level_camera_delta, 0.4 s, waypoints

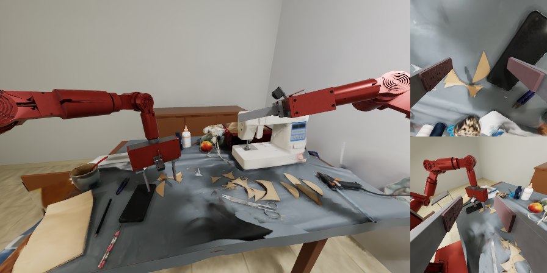R 109 99 381, -92 29 25, 31 19 93, 52. L -164 366 426, 5 100 -1, -86 4 -50, 94. Base. Camera 426, 0 38 92, 100 0 0

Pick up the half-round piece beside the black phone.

R500500500500500500501 L501512501501501506500 B500500499
